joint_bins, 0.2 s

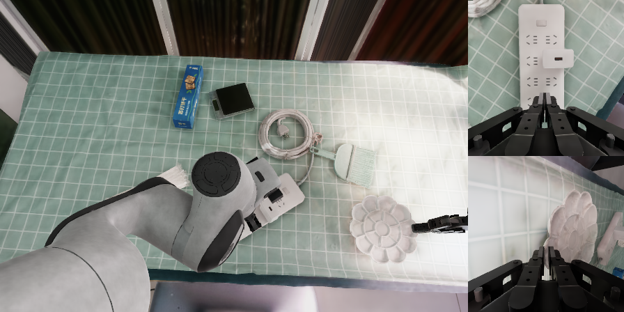R joints -31 33 -18 -118 40 104 60, 362 -492 37, 1 73 -68, 1 68 73, 6. L joints -14 3 -22 -147 -8 159 -15, 389 -43 121, 9 -15 -99, -86 -52 0, 1. Camera 209 -24 860, 40 1 -92, 0 -100 -1

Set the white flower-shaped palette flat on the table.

128 130 128 128 129 129 127 0 128 128 128 128 128 128 128 1
